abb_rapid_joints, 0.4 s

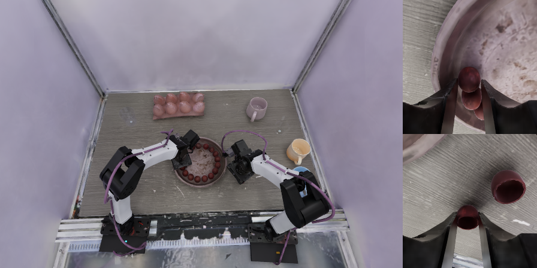R joints 27 91 49 -37 -2 -13, 229 -188 27, 14 11 -98, 64 -77 0, 30. L joints -39 109 70 -43 -13 -60, 281 94 28, 24 10 -96, 39 -92 1, 33. Camera -105 -13 1002, 50 2 -86, 5 -100 0
T_ROB_R: MoveAbsJ [26.9,91.1,48.5,-37.2,-1.8,-12.6], vmax, fine, tool0;
T_ROB_R: g_MoveTo 29.8;
T_ROB_L: MoveAbsJ [-38.9,108.9,70.1,-43.2,-13.0,-60.4], vmax, fine, tool0;
T_ROB_L: g_MoveTo 32.8;

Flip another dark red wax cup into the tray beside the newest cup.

T_ROB_R: MoveAbsJ [26.9,90.2,49.6,-39.2,-1.8,-12.6], vmax, fine, tool0;
T_ROB_R: g_MoveTo 22.9;
T_ROB_L: MoveAbsJ [-38.9,107.5,72.8,-47.3,-13.0,-60.4], vmax, fine, tool0;
T_ROB_L: g_MoveTo 31.6;
